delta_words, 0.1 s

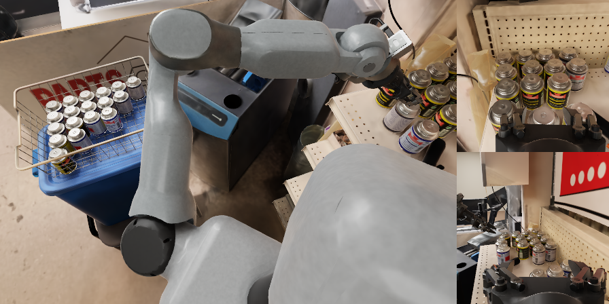R 714 424 -7, -1 27 96, 100 -1 1, 89. L 483 559 481, 79 58 17, 21 0 -98, 62. Camera 714, 0 88 48, 100 0 0

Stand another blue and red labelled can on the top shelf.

L left 12 down 9 away 18 ccw 1 tipleft 1 open 1
